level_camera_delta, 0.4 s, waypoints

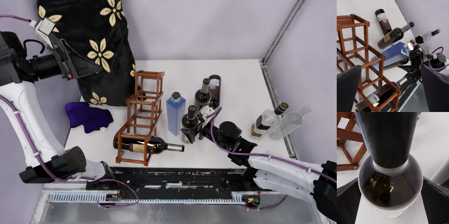R 70 690 333, -73 17 66, 67 0 74, 83. L -246 401 389, 75 25 61, 61 -61 -50, 84. Camera 853, -3 87 49, 100 3 0

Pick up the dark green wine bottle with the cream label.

R498491501503499502461 L500500500500500500501
